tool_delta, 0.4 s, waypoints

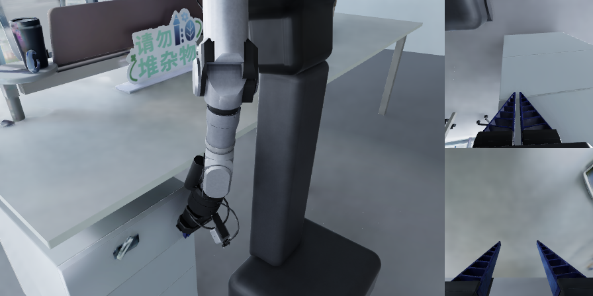R 41 382 1398, 0 100 1, 61 -1 79, 71. L -106 758 755, -30 94 14, -66 -10 -74, 10. Camera 754, 0 51 86, 100 0 0

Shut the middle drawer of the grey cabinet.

R500500500500500500501 L542530418500505497570
